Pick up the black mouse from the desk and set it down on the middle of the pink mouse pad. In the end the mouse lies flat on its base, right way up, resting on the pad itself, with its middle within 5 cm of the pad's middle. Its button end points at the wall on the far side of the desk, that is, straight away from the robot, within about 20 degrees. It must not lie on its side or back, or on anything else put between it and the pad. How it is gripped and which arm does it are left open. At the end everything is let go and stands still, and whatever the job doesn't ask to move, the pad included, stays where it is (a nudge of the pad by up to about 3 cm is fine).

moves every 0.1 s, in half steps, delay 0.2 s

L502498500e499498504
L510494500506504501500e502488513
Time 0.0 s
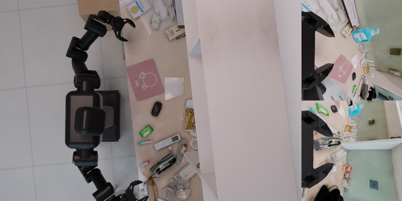C588 R490947128590525536536503407094e387973158 L467948375572558461451501413095e373953346

L520488499512510502500e504476525
L533482498515514505500e508462538
L544478493519518505500e512448547
L553476485525522506500e519438554
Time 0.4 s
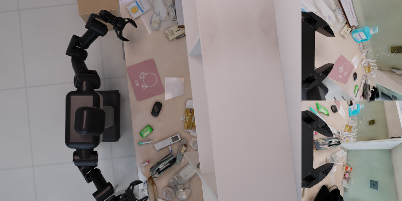C588 R490947128590525536536503407094e387973158 L471946375569561461447506416095e374948351

L561478476527526509500e527426557
L571478466527532509500e536416559
L579484453529534509500e549408557
L584494439529536511500e560404551
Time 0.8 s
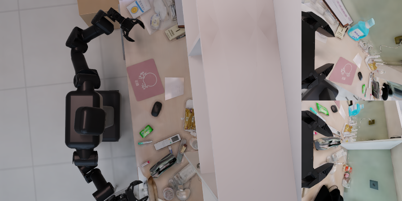C588 R490947128590525536536503407094e387973158 L481941371561570461434517427095e378937360

L585504419526540513500e574400543
L585516405524542512500e586400531
L582530390522544512500e596402519
L574546377520544514500e607408504
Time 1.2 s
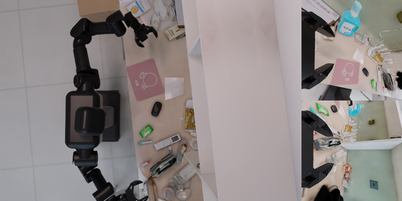C588 R490947128590525536536503407094e387973158 L499939357546580462416524451095e391918369

L564560367518544515500e615418491
L551570357514544515500e620430476
L536580350510542514500e620440464
L522586350507540515500e618452451
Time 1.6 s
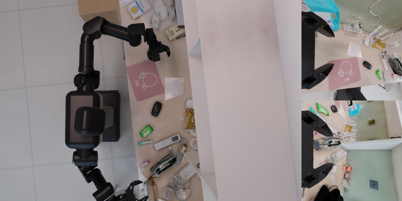C588 R490947128590525536536503407094e387973158 L515949327524589461403521487095e416899368

L506590349505538515500e618466441
L491594352504534515500e609478434
L479594360502532514500e600488428
L470588369502530514500e590498426
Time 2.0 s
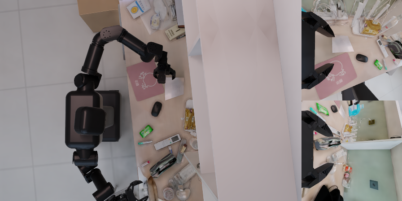C588 R490947128590525536536503407094e387973158 L518965296506591460402512514095e438890358

L464582382500526514500e577506428
L462572394498522512500e565508432
L462562414498518510500e551510442
L465548431499514508500e539510452
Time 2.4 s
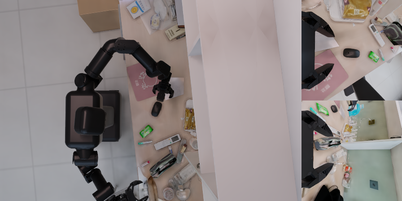C588 R490947128590525536536503407094e387973158 L513979273492591460405505530095e453890346

L474536451499510506500e527510464
L483522471499506504500e516506478
L494510489e506504491
hold
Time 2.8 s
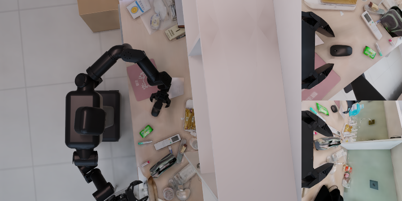C588 R490947128590525536536503407094e387973158 L506988260483590460408500539095e461891337

hold
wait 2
L494500487
L490500478
L486504473500498500495
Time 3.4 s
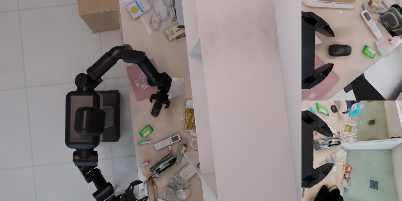C588 R490947128590525536536503407094e387973158 L506989260483590460408500539095e461892336

L490510476500498500495
L490516478500498500490
L491522482500498500492
L490526486502500502490
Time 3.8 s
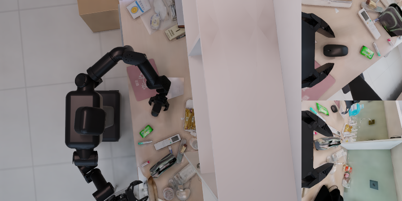C588 R490947128590525536536503407094e387973158 L505990254484590459407501538090e463892334

L492526486502500502493
L497518491500500500488
L498510498500500500490
L500504500500500500466
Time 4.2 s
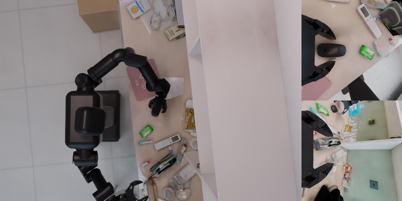C588 R490947128590525536536503407094e387973158 L503995252483590460407500538079e464894332

L500502500500500500470
L500502500500500500478
L500502500500500500488
L500490502500500500488
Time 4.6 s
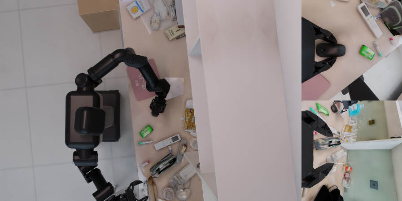C588 R490947128590525536536503407094e387973158 L503995251483590460407500538058e464894331

L497480506500500500488
L496472513500516500490
L497472518500532500490
L501474520500538498490
L499476520500538498490
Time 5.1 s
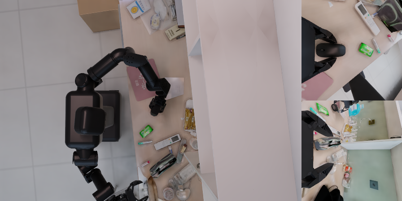C588 R490947128590525536536503407094e387973158 L501991253478590462413499549058e464893332

L500486512500522500490
L500488512500522500490
L493484517500534500490
L500486510498522500490
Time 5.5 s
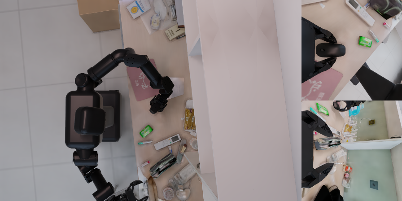C588 R490947128590525536536503407094e387973158 L501988256471590467424499565058e464893331

L500486512498522500490
L495484519500534500490
L497480520500538498490
L497482520500538498490
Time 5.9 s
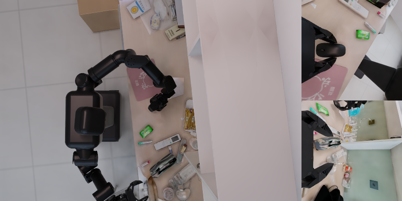C588 R490947128590525536536503407094e387973158 L499984260464590475442499581058e466894328

L500488512500522500490
L500490512500522500490
L495484519500534500490
L498488510498522500490
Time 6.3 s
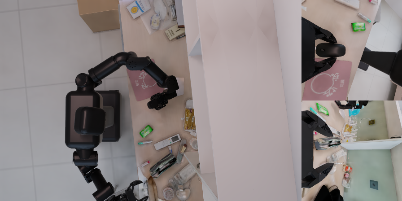C588 R490947128590525536536503407094e387973158 L498982264460590483460499592058e467896325

L504496501
hold
hold
hold
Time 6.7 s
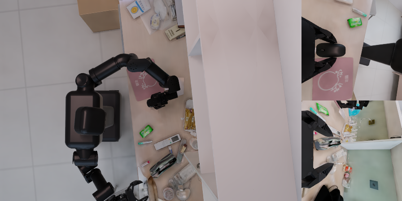C588 R490947128590525536536503407094e387973158 L498980265458590487470500595058e468897324

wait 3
L493502517500504500490e496504510
L477512563498516500490e485514538
L457526618498526502490e470528568
L441534656500532502490e454538588
L431536665500534500490e444538590
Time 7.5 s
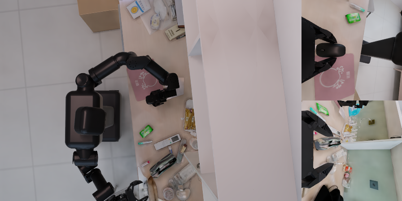C588 R490947128590525536536503407094e387973158 L494982277457590491480501598058e465900331

L435530643500530500490e446530576
L453520593502518500490e464518546
L480508535500508500490e485508518
L495502505
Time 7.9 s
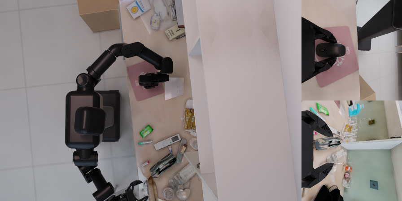C588 R490947128590525536536503407094e387973158 L482988306457590501500499600058e457905344

hold
hold
hold
hold
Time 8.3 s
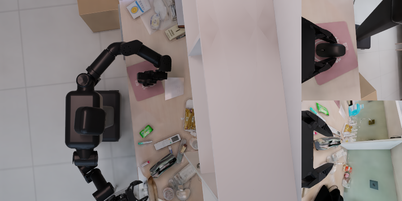C588 R490947128590525536536503407094e387973158 L481989307457590501501500600058e455906345

L500508500
L500518500
L500522500
L500522500
L500516498
L498510498
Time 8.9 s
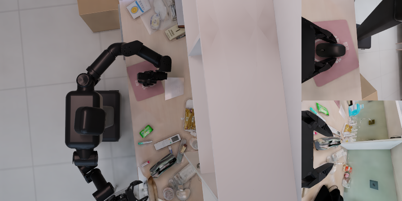C588 R490947128590525536536503407094e387973158 L482992307457590501502500600058e456908345

L500504498500500500537
L500502500500500500537
L500502500500500500531
L500502500500500500515
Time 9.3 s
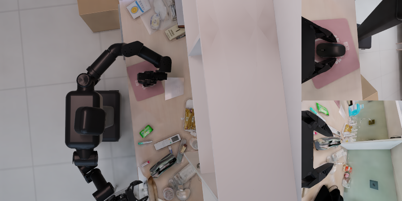C588 R490947128590525536536503407094e387973158 L481994307457590501502500600079e456909344

L504490499
L510478500
L510480500
L510482502
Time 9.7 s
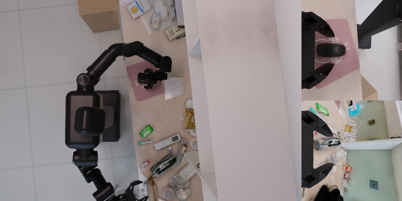C588 R490947128590525536536503407094e387973158 L482992307456590501502500600094e456909344

L510478500
L510482500
L510482502
L510478502e510476490
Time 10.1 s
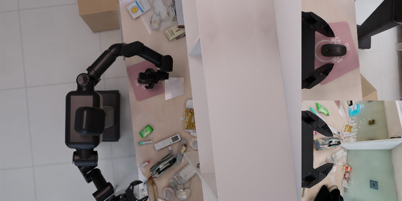C588 R490947128590525536536503407094e387973158 L484988307457590501502500600094e457906343

L510484500e510478490
L511482504
L510478504
L510482502
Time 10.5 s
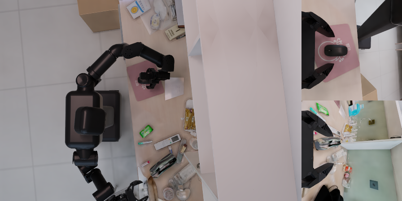C588 R490947128590525536536503407094e387973158 L486985306457590501502500600094e458903342

L504494501
hold
hold
hold
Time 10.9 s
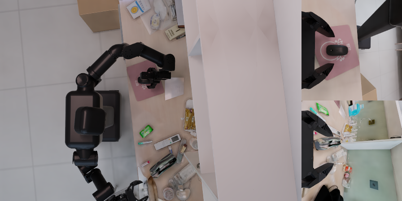C588 R490947128590525536536503407094e387973158 L487982307457590501502500600094e458902341

hold
hold
hold
hold
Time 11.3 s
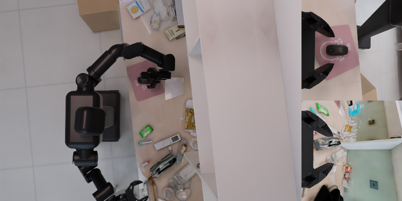C588 R490947128590525536536503407094e387973158 L487982307457590501502500600094e458902341

hold
hold
hold
hold
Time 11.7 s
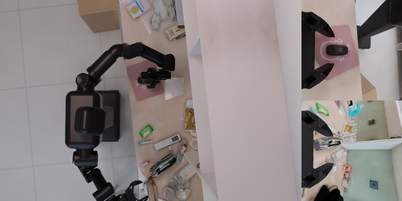C588 R490947128590525536536503407094e387973158 L487982307457590501502500600094e458902341

hold
hold
hold
hold
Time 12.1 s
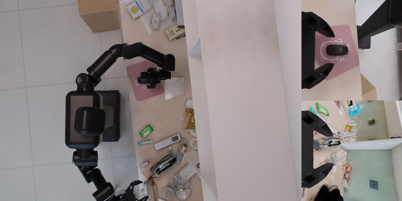C588 R490947128590525536536503407094e387973158 L487982307457590501502500600094e458902341

done
